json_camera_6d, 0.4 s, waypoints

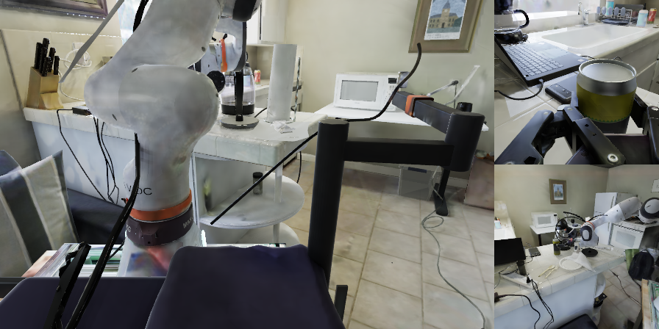R -193 -329 1267, -26 -17 95, 97 -9 25, 56. Camera 239, 0 -94 -35
{"arm": {"position": [-0.193, -0.329, 1.267], "rotation": [-0.039, -0.982, -0.186, 0.965, -0.085, 0.246], "gripper": 0.056}}

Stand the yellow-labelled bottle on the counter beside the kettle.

{"arm": {"position": [-0.189, -0.328, 1.267], "rotation": [-0.040, -0.982, -0.183, 0.963, -0.087, 0.255], "gripper": 0.022}}
